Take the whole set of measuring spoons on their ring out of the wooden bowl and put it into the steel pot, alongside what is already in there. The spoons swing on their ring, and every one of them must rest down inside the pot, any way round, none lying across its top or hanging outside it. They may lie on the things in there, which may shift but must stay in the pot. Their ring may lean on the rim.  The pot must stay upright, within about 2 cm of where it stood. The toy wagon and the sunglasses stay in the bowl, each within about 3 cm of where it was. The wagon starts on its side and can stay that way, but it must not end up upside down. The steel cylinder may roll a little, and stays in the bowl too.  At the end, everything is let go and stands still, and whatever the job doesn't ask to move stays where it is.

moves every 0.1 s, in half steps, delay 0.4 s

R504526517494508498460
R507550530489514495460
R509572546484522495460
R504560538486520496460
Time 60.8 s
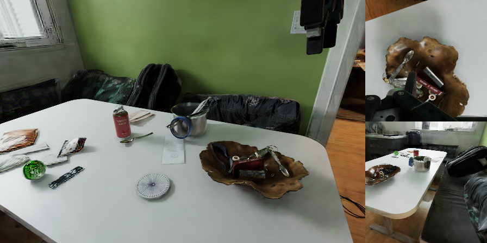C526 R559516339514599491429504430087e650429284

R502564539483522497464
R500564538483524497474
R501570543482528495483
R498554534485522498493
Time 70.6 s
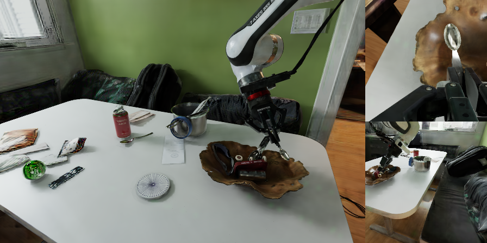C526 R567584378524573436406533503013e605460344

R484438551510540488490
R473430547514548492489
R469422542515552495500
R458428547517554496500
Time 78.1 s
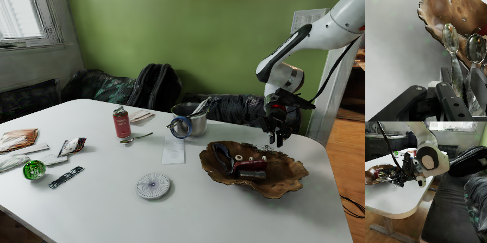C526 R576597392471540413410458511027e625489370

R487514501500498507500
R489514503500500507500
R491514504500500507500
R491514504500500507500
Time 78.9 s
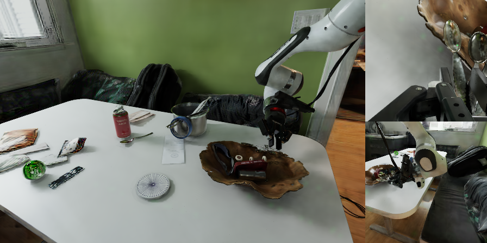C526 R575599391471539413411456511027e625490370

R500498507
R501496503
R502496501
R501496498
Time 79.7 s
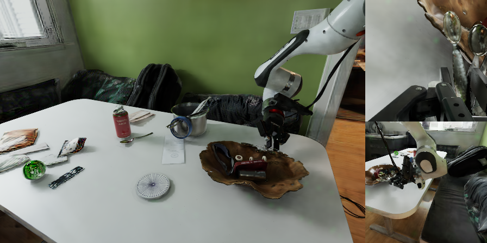C526 R574601392469539413412454510027e625492370

hold
hold
hold
R501500498501500498472
R501500498501500498472
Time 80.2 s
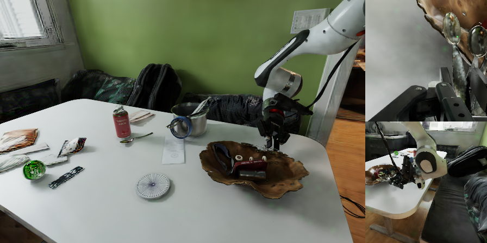C526 R574600391469538413412454511027e625492371

R501500498501500498475
R501500498501500498485
R501500498501500498486
R501500498501500498486
R501500498501500498486
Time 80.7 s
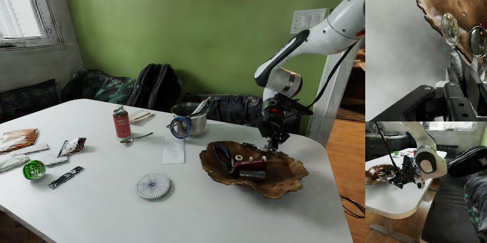C526 R574600391469538413412454511014e625492371

hold
hold
hold
hold
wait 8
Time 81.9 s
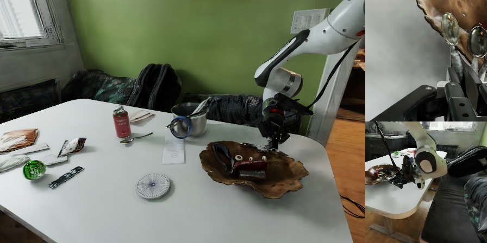C526 R574600391469538413412454511013e625492370

hold
R500492500507498493490
R500482500517498485490
R501472498526496478490
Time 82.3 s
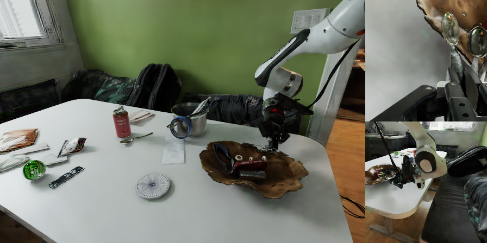C526 R574600391469539413412454511013e625490370

R503464495530496471490
R505456492533496471490
R507450488533496471490
R510448488534498469490
R512448489535498467490
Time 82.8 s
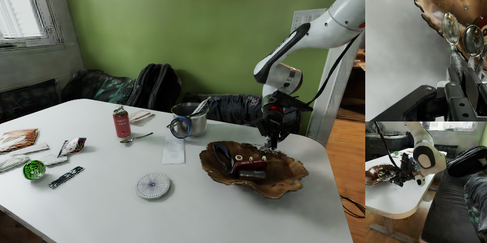C526 R573599392473549417408461507013e622483367

R512446489537500467490
R511446490537502467490
R510444492539504468490
R510444495540506466490
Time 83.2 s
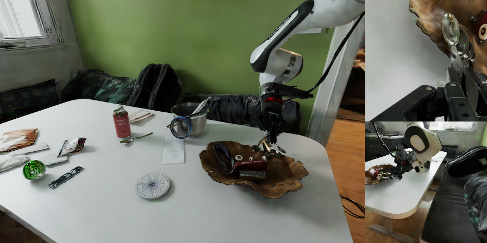C526 R572594392482565426404473501013e619470359

R506440499541512469490
R501438503541516472490
R495434508540522478490
R489430514541526481490
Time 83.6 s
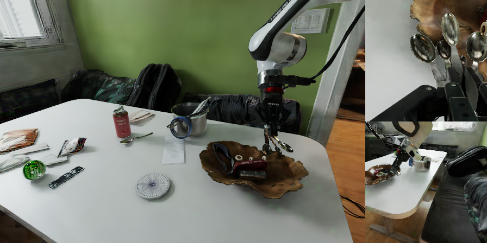C526 R572586393495582443400493499013e616456346

R482426522538530488490
R477424526538534493490
R484444518525524497490
R496466510514514497490
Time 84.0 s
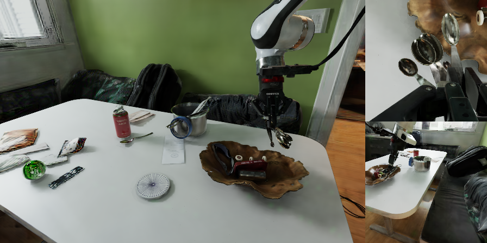C526 R569577395502593462401505509013e617446335

R505486503504506498490
R508498505
R506502506
R503500507
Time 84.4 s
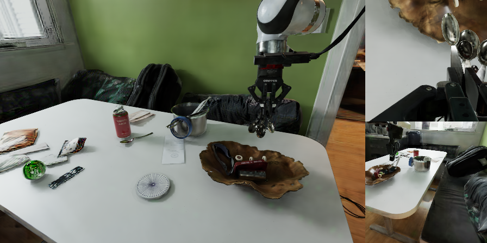C526 R566568397499597476403505523013e620440327

R501500506
R500500504
R498500503
R498500503
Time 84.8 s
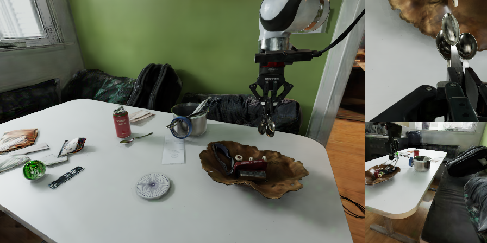C526 R566568397499597477403505525013e621439326

R496500502
R497500505
R498500503
hold
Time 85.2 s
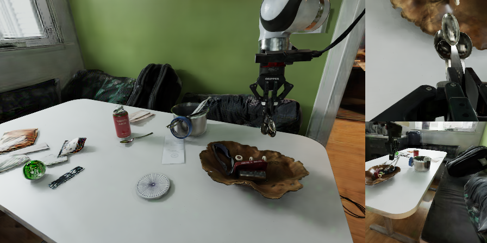C526 R567568397500597478403505525013e621439326

hold
hold
hold
hold
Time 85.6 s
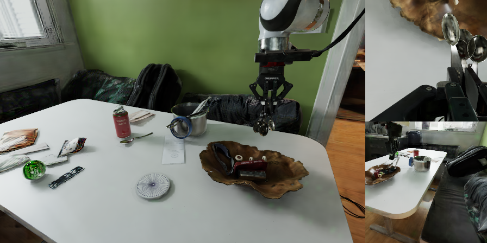C526 R566567398500598478403505525013e621439326

hold
hold
hold
hold
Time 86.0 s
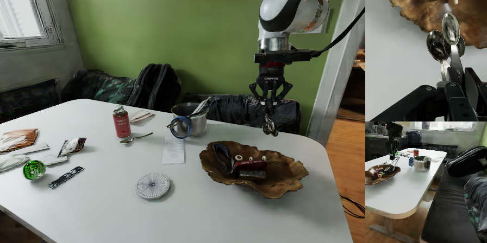C526 R566568398500597478403506524013e620440326

hold
hold
hold
hold
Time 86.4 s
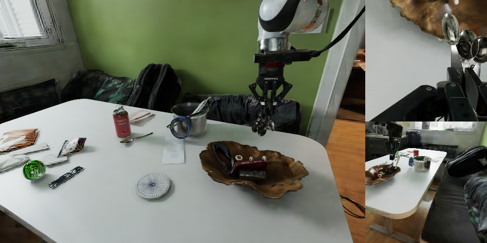C526 R566568398500597477403506524013e620440326

hold
hold
hold
hold
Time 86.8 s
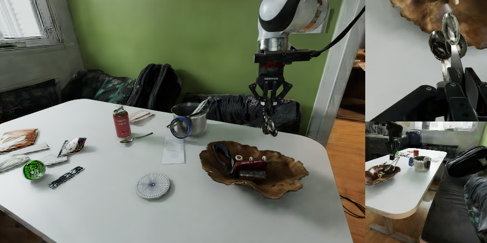C526 R566568398500597477403506524013e620440326

hold
hold
hold
hold
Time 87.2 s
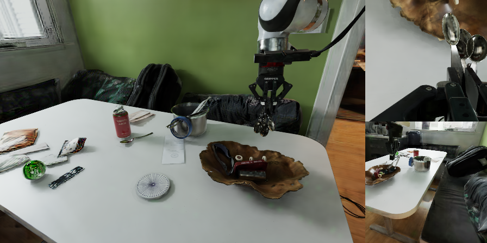C526 R566568398500597477403506524013e620440326

hold
hold
hold
hold
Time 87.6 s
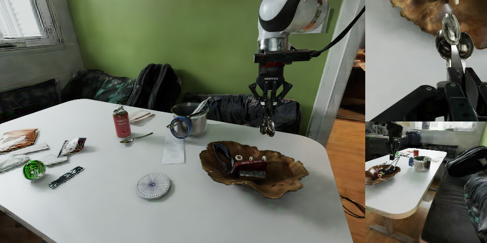C526 R566568398500597477403506524013e620440326

hold
hold
hold
hold
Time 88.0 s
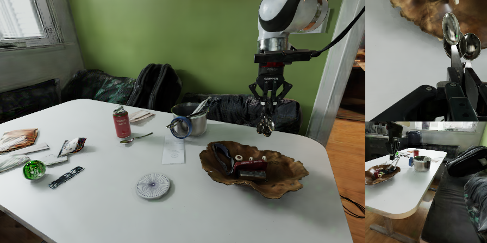C526 R566568398500597477403506524013e620440326

hold
hold
R480492516502516501490
R461486535503532502490
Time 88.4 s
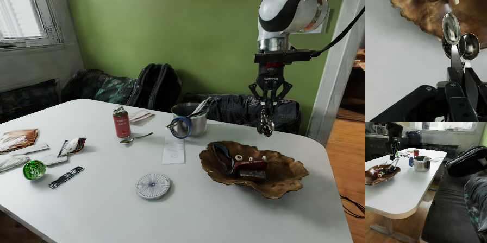C526 R566568398500597477403506524013e620440326

R443480549505544503490
R430482558504550505490
R424488561503554507490
R423494562501556506490
R422496564500556507490
